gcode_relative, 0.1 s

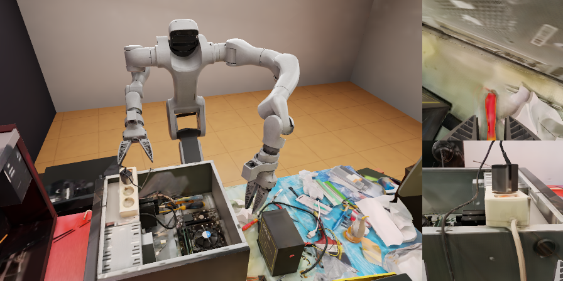R 216 -263 184, 94 -1 -35, -1 -100 0, 119. L 478 148 101, 15 -24 -96, -90 -43 -3, 25. Base. Camera 1148 -144 896, -81 17 -56, 20 98 0

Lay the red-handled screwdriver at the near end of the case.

T2 G91 G1 X0.3 Y0.4 Z-2.5 A0.0 B0.0 C0.0 S27.2
